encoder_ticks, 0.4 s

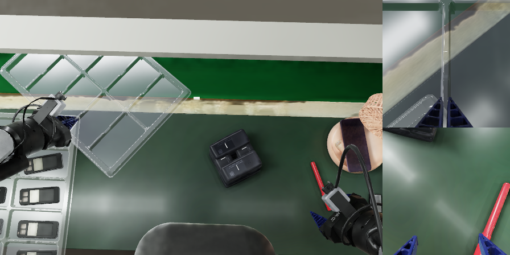R joints 44 -61 -19 -132 -79 50 -131, 198 -331 131, 38 38 -85, 71 -71 0, 57. L joints -35 77 -65 -84 -44 -17 -20, 420 322 63, 50 -44 -74, -65 -76 1, 6. Camera 154 -9 1125, 23 1 -97, 2 -100 0
2553,1350,1828,546,1153,2620,560,57,1653,2925,1305,1094,1546,1859,1825,6

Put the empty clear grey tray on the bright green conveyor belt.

2553,1350,1828,546,1153,2620,560,57,1334,2887,891,1064,1561,2107,1539,0
